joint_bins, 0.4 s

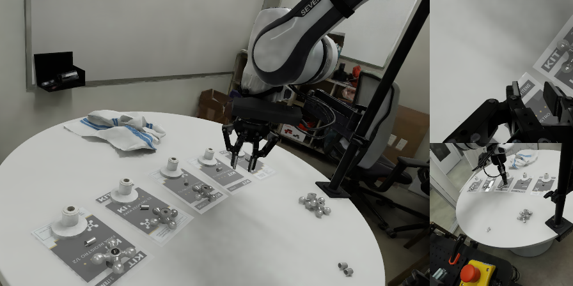R joints -9 47 -3 -102 1 143 47, 603 -124 90, -11 2 -99, 85 52 -8, 34. Camera 380 460 403, 43 -81 -41, -80 -55 25

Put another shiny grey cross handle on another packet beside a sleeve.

118 131 106 136 142 92 173 99
